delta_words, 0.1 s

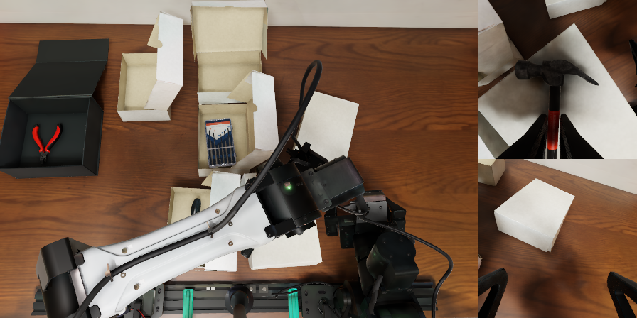R 275 653 134, 9 48 88, 96 -29 6, 90. L 98 590 125, 13 96 25, 83 3 -56, 9. Camera 790, 3 94 33, 100 -3 0

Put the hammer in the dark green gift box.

R right 0 tipaway 0 L left 1 up 60 away 5 tipaway 2 tipright 3 close 9
